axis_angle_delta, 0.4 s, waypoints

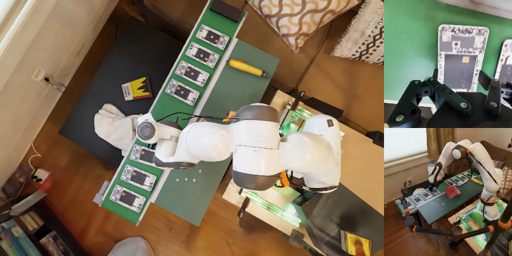R 558 245 261, 1 0 -100, -21 98 0, 80. Camera 374 217 1407, 5 -8 -100, -85 -52 0

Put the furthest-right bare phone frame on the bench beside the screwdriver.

position: -1.0 -15.0 5.3; rotation: -0.16 0.56 -0.81 1.5; gripper: 3.9
